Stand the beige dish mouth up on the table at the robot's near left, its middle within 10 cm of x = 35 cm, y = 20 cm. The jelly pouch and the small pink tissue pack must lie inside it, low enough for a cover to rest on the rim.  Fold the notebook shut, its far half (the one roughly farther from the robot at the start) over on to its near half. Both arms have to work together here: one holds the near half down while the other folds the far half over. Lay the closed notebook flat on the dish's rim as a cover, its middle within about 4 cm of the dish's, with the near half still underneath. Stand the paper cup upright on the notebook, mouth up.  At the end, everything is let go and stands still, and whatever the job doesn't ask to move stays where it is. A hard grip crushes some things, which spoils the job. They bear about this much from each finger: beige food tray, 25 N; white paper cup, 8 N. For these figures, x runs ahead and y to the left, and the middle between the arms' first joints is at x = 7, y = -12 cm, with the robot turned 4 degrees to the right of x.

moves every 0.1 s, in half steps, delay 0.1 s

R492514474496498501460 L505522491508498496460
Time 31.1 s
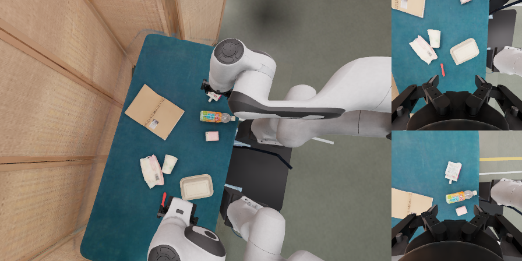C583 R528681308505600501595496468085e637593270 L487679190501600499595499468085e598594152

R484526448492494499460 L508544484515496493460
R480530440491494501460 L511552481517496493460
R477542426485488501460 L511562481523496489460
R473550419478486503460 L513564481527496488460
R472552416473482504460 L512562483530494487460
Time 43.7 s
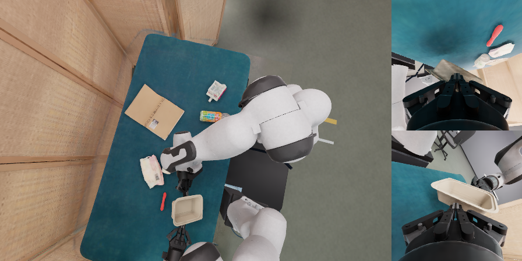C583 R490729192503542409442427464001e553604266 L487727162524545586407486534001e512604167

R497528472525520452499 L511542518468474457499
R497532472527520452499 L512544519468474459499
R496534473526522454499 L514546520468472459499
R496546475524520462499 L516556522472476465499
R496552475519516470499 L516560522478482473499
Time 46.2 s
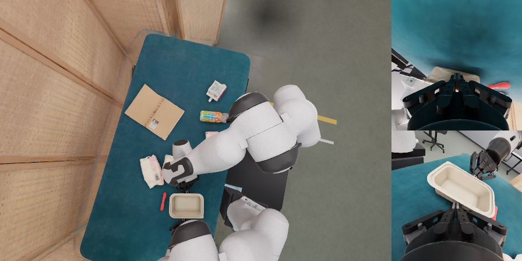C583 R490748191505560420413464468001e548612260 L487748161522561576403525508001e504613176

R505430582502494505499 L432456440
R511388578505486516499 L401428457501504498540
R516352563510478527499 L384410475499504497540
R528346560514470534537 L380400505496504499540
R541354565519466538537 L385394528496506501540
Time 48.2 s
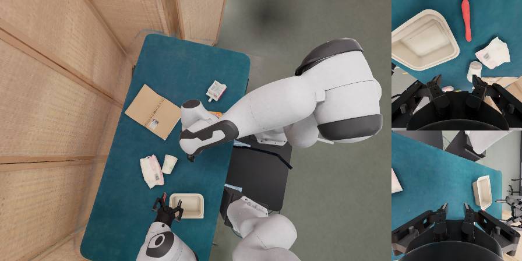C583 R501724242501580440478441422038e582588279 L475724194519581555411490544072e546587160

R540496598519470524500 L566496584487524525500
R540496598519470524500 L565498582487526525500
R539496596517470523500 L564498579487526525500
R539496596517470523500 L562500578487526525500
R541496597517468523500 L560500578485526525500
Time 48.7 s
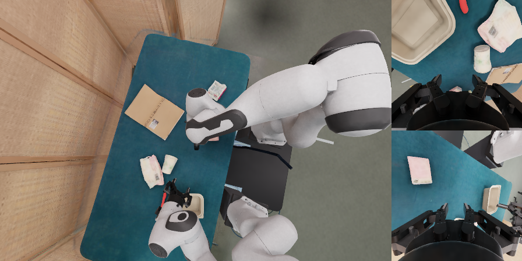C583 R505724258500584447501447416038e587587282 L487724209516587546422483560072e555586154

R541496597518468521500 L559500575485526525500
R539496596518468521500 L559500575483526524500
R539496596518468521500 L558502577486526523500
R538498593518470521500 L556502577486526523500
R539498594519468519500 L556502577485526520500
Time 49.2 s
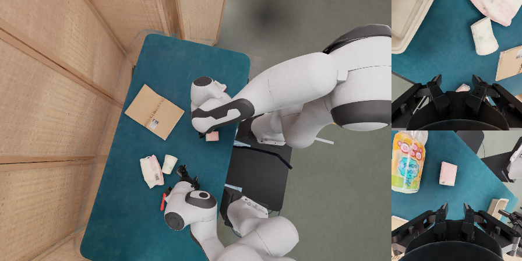C583 R510725273499588453524455414038e592586284 L498724224513592536437480575072e558586155

R540498592519468519500 L555504574484528522500
R540498592519468519500 L550506575485528520500
R538498591519468519500 L550508575483528519500
R538498591519466519500 L549510578483528519500
R539498590519466517500 L544508581483528519500
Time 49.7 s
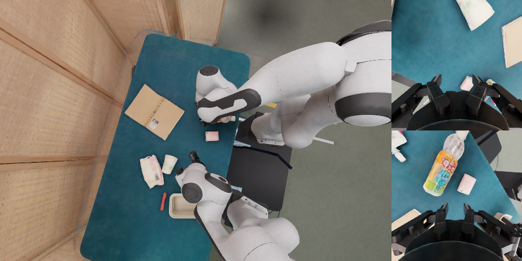C583 R514725289497592461545466417038e596586286 L510724238510596525455482587072e560585160

R539498590519466517500 L544508587483528518500
R539498590520466515500 L543510591484530516500
R537498589518468515500 L545510592485528514500
R537500589518466515500 L546516592483530511500
R537500589518466515500 L551520592482530511500
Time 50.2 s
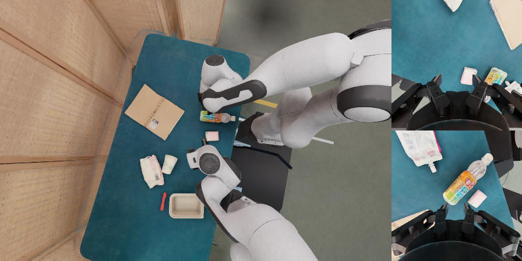C583 R519726304496595469563478426038e599586288 L520725252505599514474488596072e560586169

R538502587518466515500 L549522591482530511500
R535518582519468513500 L547536586483526507500
R534532573518472510500 L539544577485520506500
R532542562514476507500 L532550566488516504500
R529544552513480505500 L524546553490512503500
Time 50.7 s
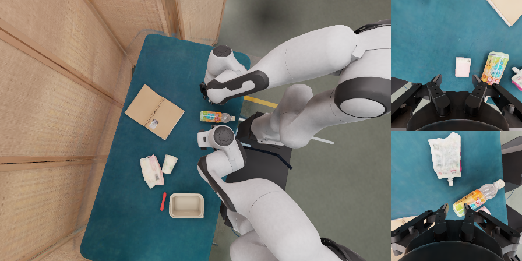C583 R523728318493597475578490438038e599586290 L529729265501600504492496600072e557588182

R520546539510486501500 L514544539493508502500
R512544525508492501500 L507538528497504503500
R508540513506496500500 L501534522
R503534510 L500528519
R502530507 L500524519
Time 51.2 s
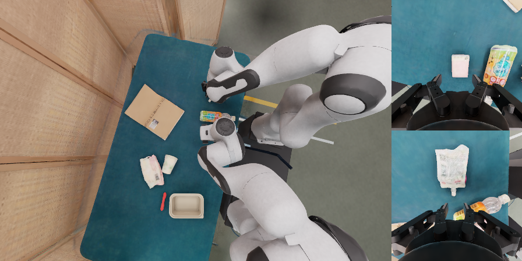C583 R526734323493597478582493443038e593587292 L531736268502600499497501600072e554591191

R500528506 L500524519
R497526508 L500522519
R497526508 L500522519
R497518509 L499518521
R497514509 L499512521
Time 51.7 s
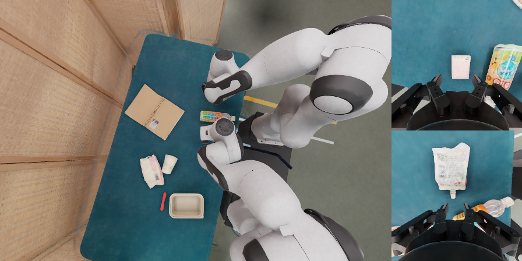C583 R526738323493597479582493443038e588587292 L532740268502600498497502600072e553592194

R495508509 L497506520
R495504507 L497504520
R495504507 L498502518
R495504507 L499502515
R496504505 L501502509
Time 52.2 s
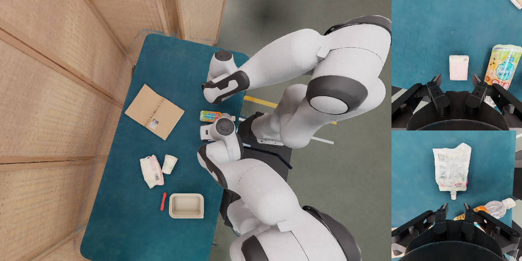C583 R526739323494598479582493444038e586588292 L531740270501600500497500600072e552593195

R499504504 L501502504
hold
hold
hold
hold
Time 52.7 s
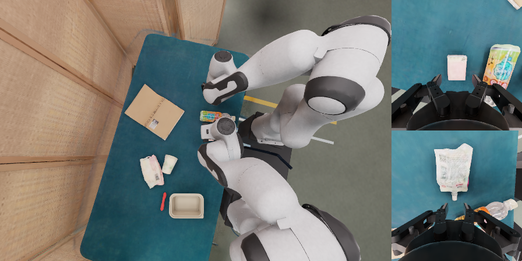C583 R526740324493598480582494444038e585588292 L531741271500600500497500600072e552593196

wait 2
R502516501500498500500 L483512500498502499500
R503534503 L464524500
R504550506 L460542501
R506562508 L460558501
R502562507 L472564501
R500556506 L485562501
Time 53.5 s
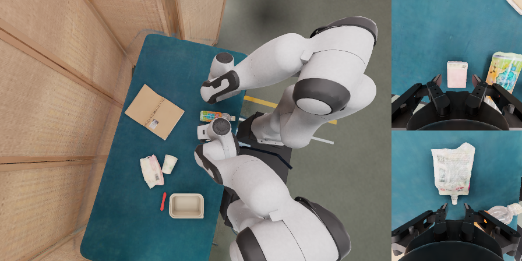C583 R527745324492598480582495443038e579590293 L527745270499600500496500600072e550595200

R497540503 L492544504
R497524503 L494524504
R495510502 L494508504
R495502502 L494500504
R495498502499498502462 L495498502502506501460
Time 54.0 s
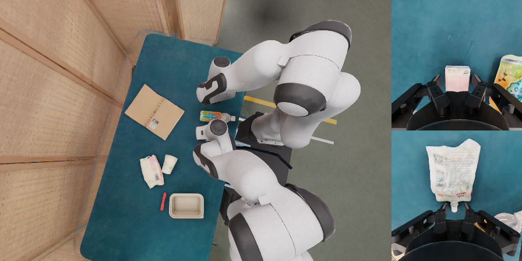C583 R527752325494598481583494444038e570593293 L526752270500600499496501600072e547599206

R497498501497498501462 L496498501502506501460
R498498499497500501466 L496498499500504500460
R500498500497500501475 L497500497500502500460
R499498497497500501484 L497500497500500500460
R499498496498500499486 L497500497500500500460
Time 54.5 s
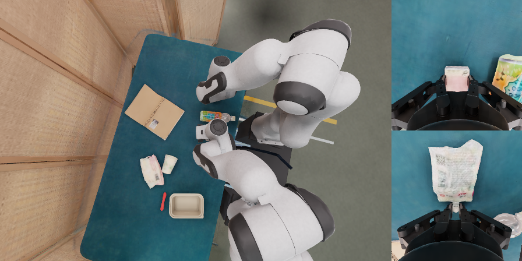C583 R527752325494598481583495445014e570593294 L526752271500600500498500600044e547599206

R499498496500500500486 L499500497500500500460
R499498496500500500486 L501500498500500500460
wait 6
R501460498 L503464499
R501424498 L503428499
R498378489499492502490 L501384492499510497490
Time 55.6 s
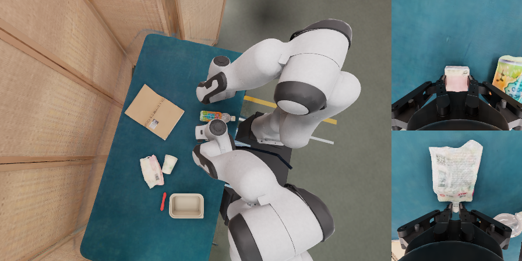C583 R526751326494598481584494445014e573593293 L525751271499600500498500600044e548598204

R498344476501486504490 L500350481499522496490
R491348442502474507490 L496348456498534493490
R483364414504464508490 L492362432499544491490
R494412426502472507490 L490400406499546491490
R502454450503484503490 L490434393499546489490
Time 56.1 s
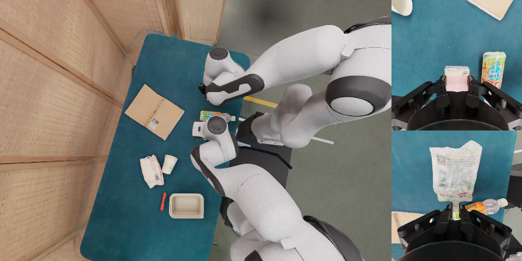C583 R522728320496598482591496459014e597586290 L522730268501600500516500599044e553590189

R512484479 L497462406499536491490
R516500495 L497478406499536491490
R515502501 L494484407499540491490
R511500504 L496486420501534492490
R507498505 L491486415501534490490
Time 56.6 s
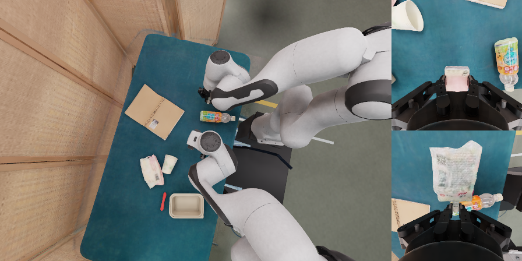C583 R522725315496598482593498464014e605586289 L518725253503600499541500591044e558586175

R505498504 L489486409501538490490
R503496503 L494486420501532490490
R504496501 L493486417503534491490
R504498501 L492486413504538489490
L494486424503534491490
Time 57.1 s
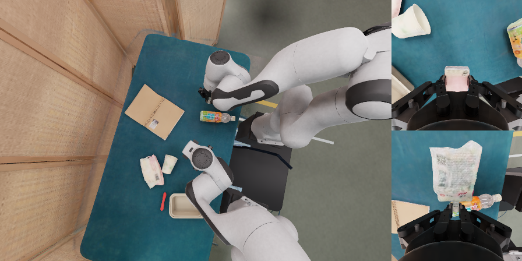C583 R523724315496598483593497464014e605586289 L513726238506600498561498579044e560585168

L491486416503536491490
L490486412503538491490
L493486423503534492490
L488486418503536491490
L488486413505540491490
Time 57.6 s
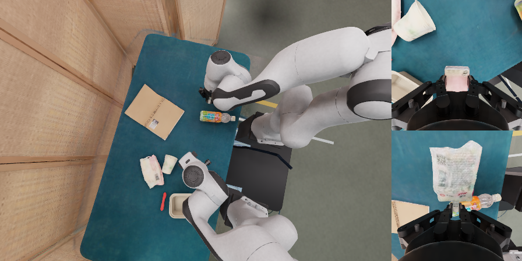C583 R523724315496598483593497463014e606586289 L509725224510599498577493564044e562585160

L491488423505534493490
L490488418505536491490
L490488414505540491490
L492488425505534491490
L489488420505536491490
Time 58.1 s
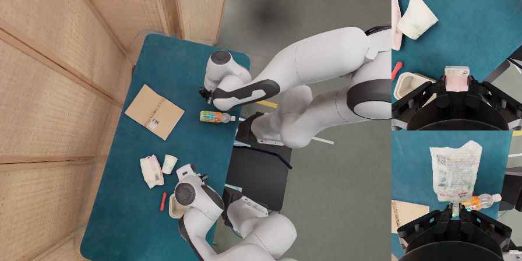C583 R523724315496598483593497463014e606586289 L505725210513599497589489544044e564586154

L489488416505540491490
L491490427505534491490
L489490422507536492490
L488492418508538490490
L491492429507534492490
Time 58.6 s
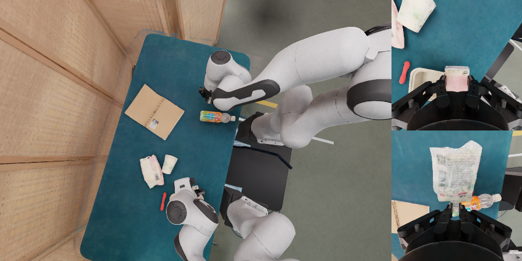C583 R523724315496598483593497463014e606586289 L501725196516599497596485522044e566587149

L491500429505530491490
L491504435505528491490
L494506439505526493490
L494508445503522492490
L497516459502514494490
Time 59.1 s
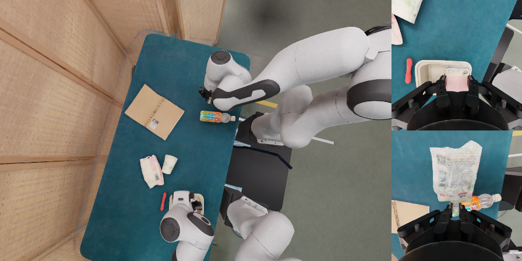C583 R523724315496598483593497463014e606586289 L497726184518598497598482503044e567587146

L501522473500510494490
L501524484499506496490
L498526489
L496526492
L498526493
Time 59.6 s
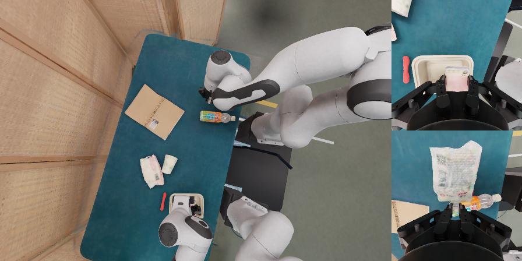C583 R523724315496598483593497464014e606586289 L497729179520598497598480498044e565587148

L499526496
L499522497
L500516500
L501510503
L502506505
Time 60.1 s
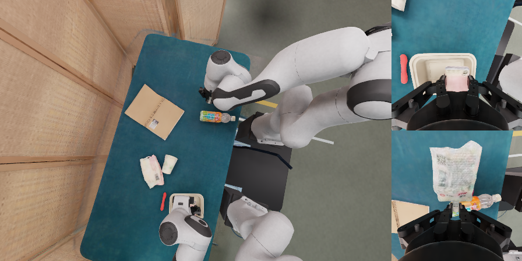C583 R523724315496598483593497464014e606586289 L497732178520598496598480498044e561586150

L502504507
L502502507
L501502504
hold
hold
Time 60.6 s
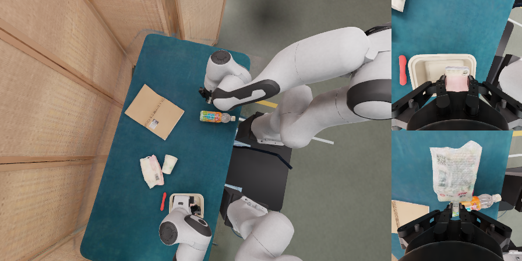C583 R523724315496598483593497464014e606586289 L497733178520598496598480498044e560586151

hold
hold
hold
L497522501
L497546501
L498568499
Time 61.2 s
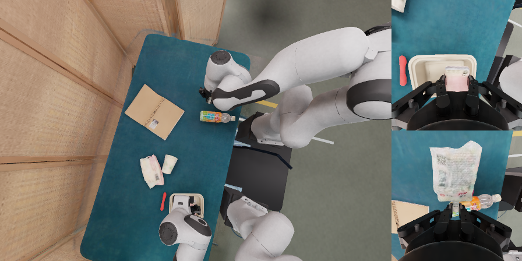C583 R523724315496598483593497464014e606586289 L497734179520598498598480498044e558586152

L504584495
L505582491494502498490
L503574491492502497490
R493498470500496500490 L501550490492502497490
R491498442502492501490 L498528493494502498490
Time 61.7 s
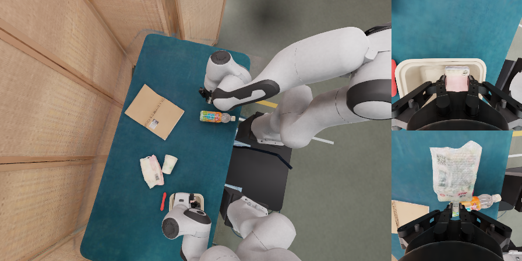C583 R523724315496598483593497464014e605586288 L497746179520598499598480499044e546587165

R490498431502492501490 L494512498
R490500412502484501490 L495502502500502500517
R490498399501476503490 L496498505500502500517
R492496402502474505490 L500498506500502500517
R491494397502470505490 L501500504500502500512
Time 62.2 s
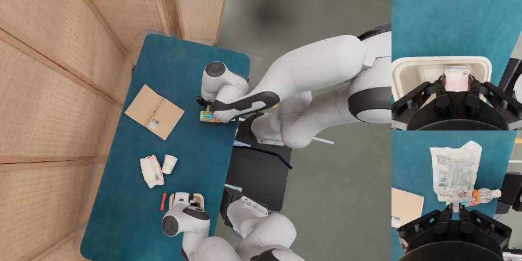C583 R521725304500599485597496476014e605585287 L496748178520598496598479498053e542589170

R492492396504468508490 L502500505
R493492409504472508490
R493492409504468508490 L502470501
R494494407502466507490 L501440498
R495494418502468507490 L503426499
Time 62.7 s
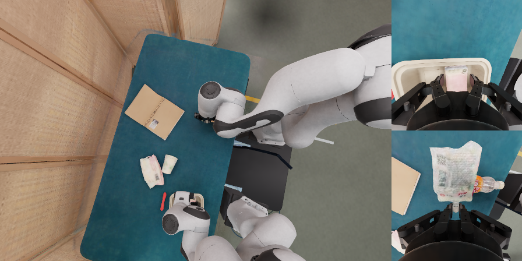C583 R519725287503599487600497498014e604585285 L496748179520598495598480496061e543588169

R494494420502468507490 L501404498504494499500
R491494423502468505490 L502392494506492500500
R489494422501468504490 L505384491504490501500
R487496439501474504490 L507404492504492501500
R487498434501474503490 L502410477501482504460
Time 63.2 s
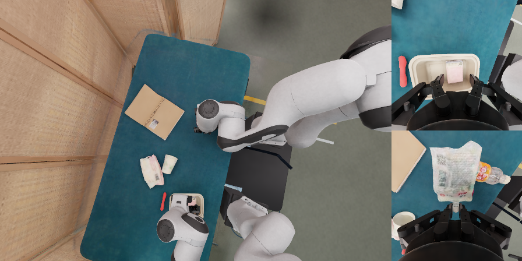C583 R518724273504599490598498518014e604585283 L495733178521598496598479497061e557586153

R486500430501470503490 L495416458498474506460
R485500421502468501490 L490418444495468507460
R485500414500464500490 L481430426494464506460
R484502412501464498490 L479446414494460506460
R486502413501464498490 L477460407494460506469
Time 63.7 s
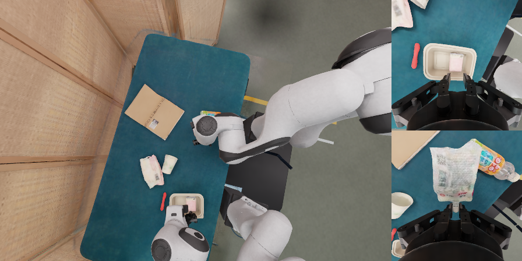C583 R516724260505600492593499537014e601585281 L492720171518598499598482512027e572588143

R488502413501464496490 L475474400494460504478
R488502413501462496490 L474482398494460504487
R487500415502462494490 L474488398492460504500
R487500415502462494490 L472490397493460502500
R487500415502462494490 L470494397493460502500
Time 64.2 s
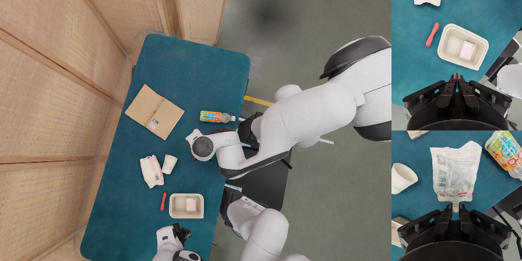C583 R515724245507600494582498558014e595586277 L486715155513599502593487535001e577589143

R486500417502462494490 L466496395493460502500
R486500417502462494490 L464498395493458502499
R486500417502462494490 L463500394495458502499
R484500416502462494490 L462502396495458502499
R485500414502462494490 L461502398497462503499
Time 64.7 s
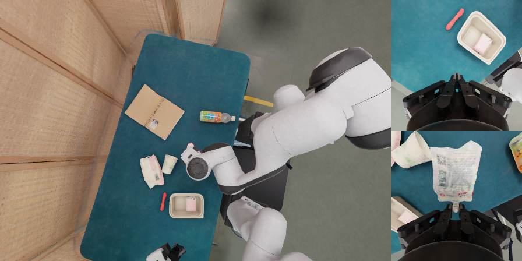C583 R513724230510599497566496575014e588587273 L479714138510599504583490555001e574588145

R485500414502462494490 L461502400497464501499
R485502414502464494490 L462500400497468501499
R485502410502460494490 L472502427496478499499
R484502406500458494490 L485504452496486499499
R484500416502462494490 L494506475497494497499
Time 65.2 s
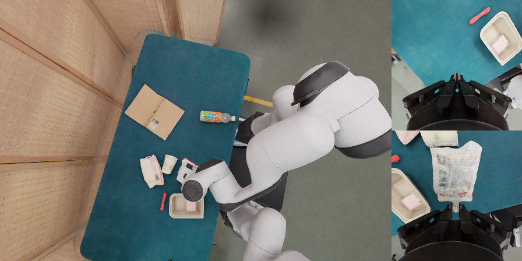C583 R511723214513599499546495588014e581590268 L473713123507600504571492570001e566587146

R483500414500462494490 L500506487
R482500411503460492490 L501506490
R485500421502464494490 L501504492
R483502414500462494490 L501502492
R485504408501460492490 L500502494
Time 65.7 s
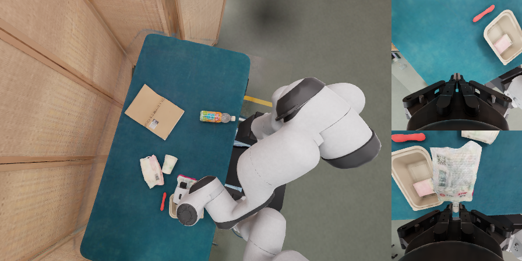C583 R509723199516599502524494597014e574594262 L472713121508600503570492571001e564587147

R486504419500464494490 L501502496
R484510416502468494490
R485516421502472494490
R485518427502476494490
R487518434501480496490
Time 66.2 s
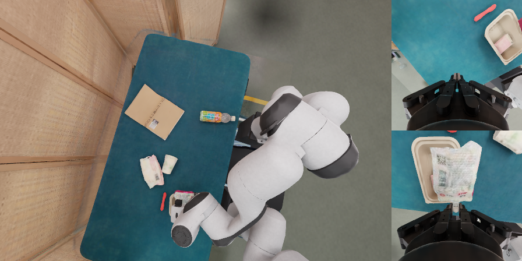C583 R507724185519598504504495600014e566599256 L473714120509600503569492572001e563587147

R490514456503486499490
R493518472503490499490
R495520484504494499490
R498522489
R499520491
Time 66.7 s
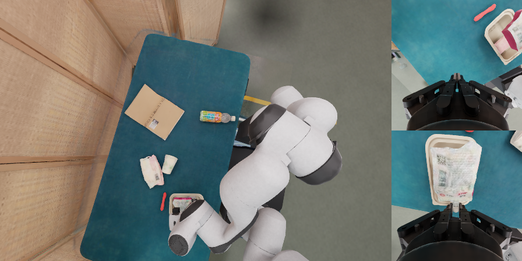C583 R506728178520598505497496600014e561604252 L473714120509600503569492571001e563587147

R499520489
R499518489
R498518487
R498516489
R498510489
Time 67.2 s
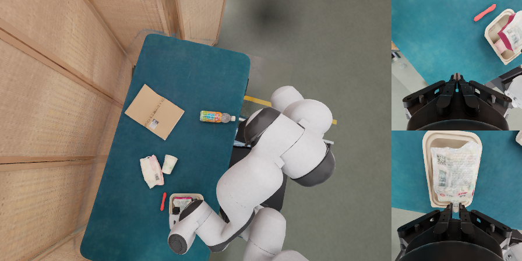C583 R506732178522597506496495600014e559606250 L473714120509600503569492571001e563587147

R496506488
R495502490
R495500490
R497502490
R498502495
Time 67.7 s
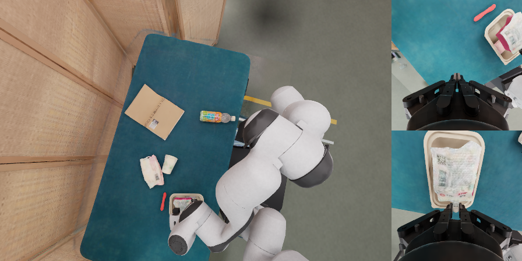C583 R506733177521597506495495600014e559607250 L473714120509600503570492571001e563587147

R496504499
R497502501
R497502503
hold
hold
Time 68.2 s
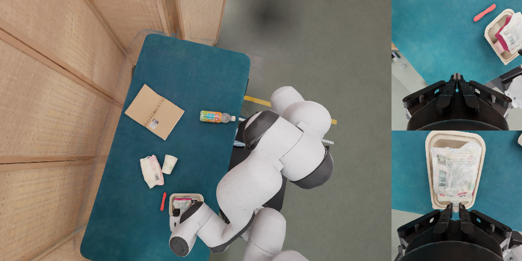C583 R506733177520598507496494600014e559607249 L473714120509600503570492571001e563587147

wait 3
R503518499498498499490
R503532499
R503542499
R504544499
R504538501
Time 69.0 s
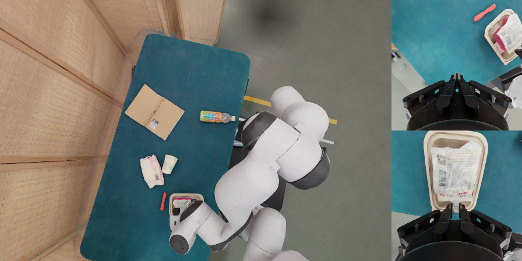C583 R505737176520598506496494600014e558608248 L473714120509600503570492571001e563587147

R502530501
R502522501
R500520500
R500518500
R500518500
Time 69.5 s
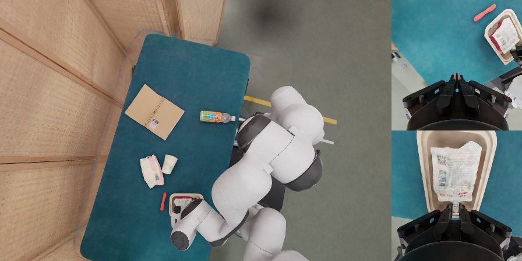C583 R506742176520598506495495600014e555611247 L473714120509600503570492571001e563587147

R499514502
R499508502
R499504502500498500516
R499504502502498501516
R499504502502498501516
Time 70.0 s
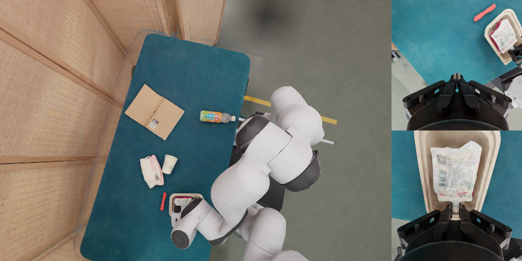C583 R506744176520598506495495600018e555612246 L473714120509600503570492571001e563587147

R500504500500500500508
hold
hold
hold
hold
hold
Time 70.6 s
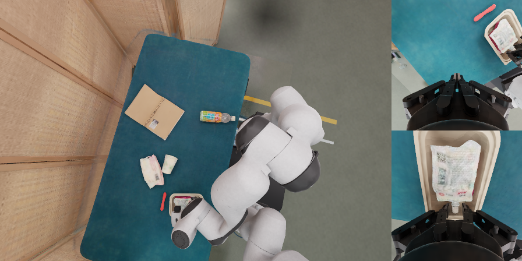C583 R506744177520598507495494600030e555612246 L473714120508600504570492571001e563587147

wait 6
R502468501
R502438501
R502436501
R504414512
R505402521
R507390528
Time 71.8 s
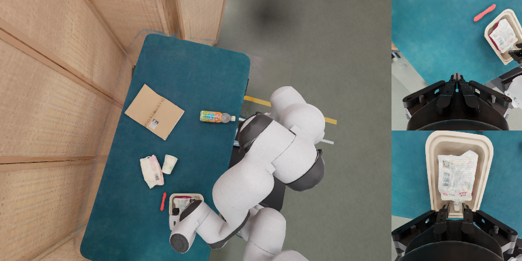C583 R503738175518598506495495600030e557610248 L473714120508600504570492571001e563587147

R508408526
R497422546502500494470 L501500522
R487438563501500496470 L501502545502500501499
R476446581501502496473 L502504566
R483458573502500494482 L501502558
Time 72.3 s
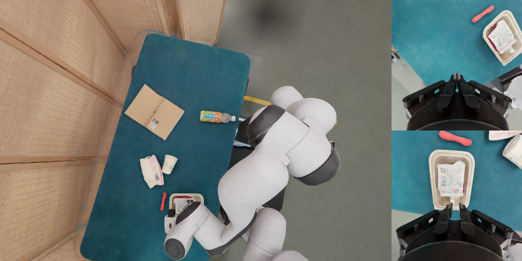C583 R499724179516598506498494600013e561604252 L473714123509600504570491571001e564587147

R483468581501502496492 L502502568504500499499
R481478585503502497500 L501502577507502498499
R476484593503504499500 L503504590510502497499
R485486581 L504502575508502496499
R479486584502502501499 L505502578508502496499
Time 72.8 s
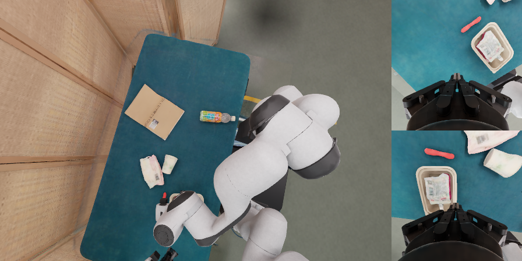C583 R491721191516599506503493600001e561602256 L473715137509599508571488569001e565587147

R477486585502502501499 L506502580510504495499
R471486591501502503499 L507502589513504494499
R477486579 L507502572510504495499
R474488582501502504499 L507502577508504494499
R471490583502502505499 L507502579510504495499
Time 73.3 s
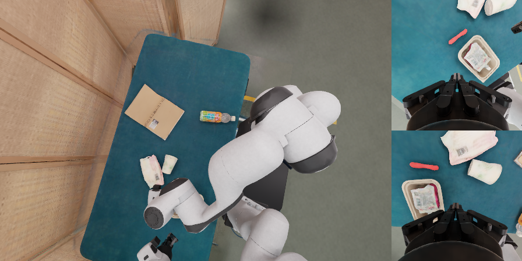C583 R483721204515599506508492599001e560601260 L473716151511598515573482566001e564587147

R465490589502502507499 L505502590511506493499
R474490576502500505499 L504502573508504494499
R473490579502500507499 L502502575508506494499
R469490583502502507499 L499504576509506493499
R464490591502502507499 L496508585511506493499
